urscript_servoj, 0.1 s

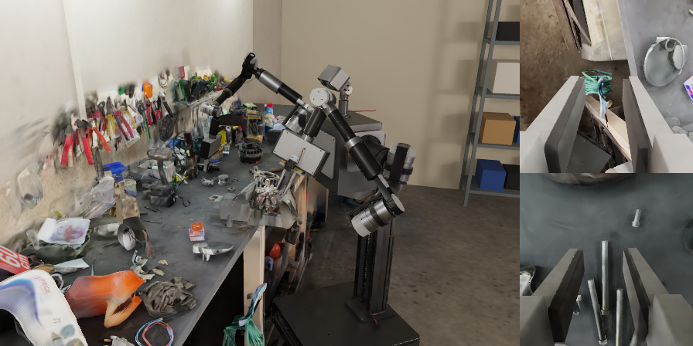R joints 40 49 -47 -99 103 67 82, 471 -474 55, 19 -14 -97, -59 -80 0, 21. L joints -11 43 -40 -100 93 -117 87, 444 428 286, 43 -7 -90, 60 -72 34, 19. Camera 948 1616 805, -32 -88 -34, -94 34 0
servoj([0.6956, 0.8584, -0.8262, -1.7281, 1.7994, 1.1685, 1.4395]) # right
rq_move(191) # right
servoj([-0.1848, 0.7437, -0.7011, -1.7525, 1.6215, -2.0436, 1.5189]) # left
rq_move(197) # left

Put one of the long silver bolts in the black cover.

servoj([0.6811, 0.8566, -0.8319, -1.7356, 1.7841, 1.1490, 1.4367]) # right
rq_move(194) # right
servoj([-0.1791, 0.7437, -0.7013, -1.7561, 1.6215, -2.0387, 1.5142]) # left
rq_move(201) # left
